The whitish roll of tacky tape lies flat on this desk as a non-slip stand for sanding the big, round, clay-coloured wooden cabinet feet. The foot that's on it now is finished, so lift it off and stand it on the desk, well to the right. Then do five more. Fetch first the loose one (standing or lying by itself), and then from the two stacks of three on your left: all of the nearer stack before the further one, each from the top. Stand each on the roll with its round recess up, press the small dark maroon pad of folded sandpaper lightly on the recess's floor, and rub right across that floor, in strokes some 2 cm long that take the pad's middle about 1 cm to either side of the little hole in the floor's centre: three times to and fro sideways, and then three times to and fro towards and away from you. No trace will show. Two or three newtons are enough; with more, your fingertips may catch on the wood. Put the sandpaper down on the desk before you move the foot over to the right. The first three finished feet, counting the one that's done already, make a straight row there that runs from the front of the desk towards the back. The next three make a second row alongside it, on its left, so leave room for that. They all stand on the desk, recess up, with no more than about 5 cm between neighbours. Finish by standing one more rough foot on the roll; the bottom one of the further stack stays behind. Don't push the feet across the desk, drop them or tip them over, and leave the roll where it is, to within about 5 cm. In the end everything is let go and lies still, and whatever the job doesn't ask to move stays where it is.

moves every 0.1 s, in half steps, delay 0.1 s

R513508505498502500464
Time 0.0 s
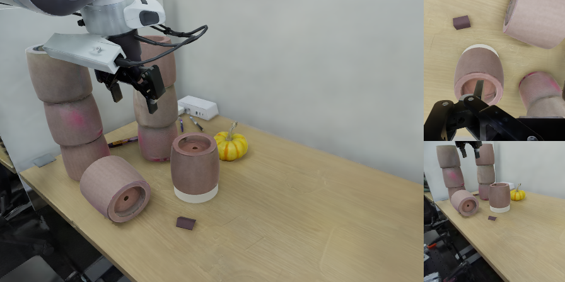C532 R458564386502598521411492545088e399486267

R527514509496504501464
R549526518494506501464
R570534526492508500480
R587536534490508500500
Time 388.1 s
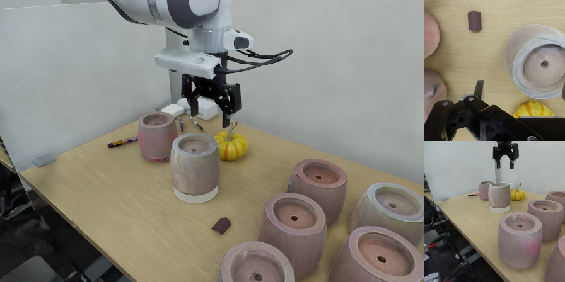C532 R497579397499600500420499559088e425484305

hold
hold
hold
hold
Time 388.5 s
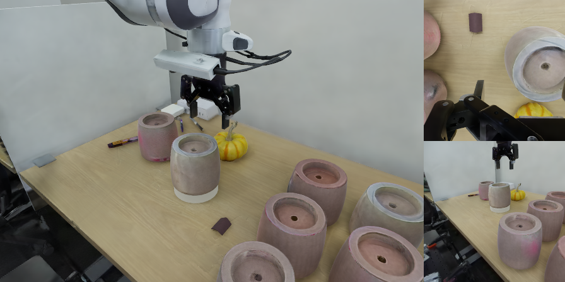C532 R497580396499600499419500559088e425484305

hold
hold
hold
hold
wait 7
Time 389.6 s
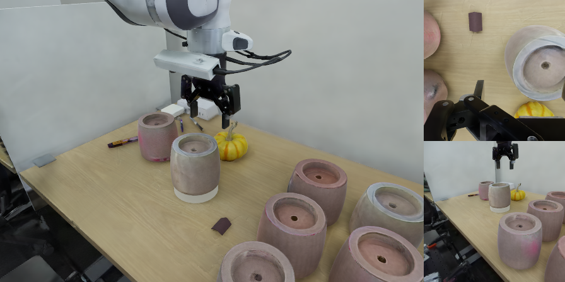C532 R497580396500600500420500559088e424484305

done
